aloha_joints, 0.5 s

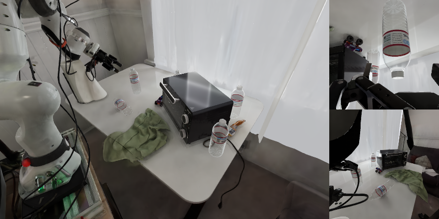R joints 56 30 3 -103 -57 114 129, 474 440 197, 60 -43 -68, 59 81 0, 87. Camera 154 -572 635, 42 66 -62, 81 -58 -7
[0.970, 0.531, 0.044, -1.800, -0.994, 1.995, 2.248, 1.00]

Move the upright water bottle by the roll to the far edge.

[0.918, 0.637, -0.021, -1.774, -1.054, 2.119, 2.267, 1.00]
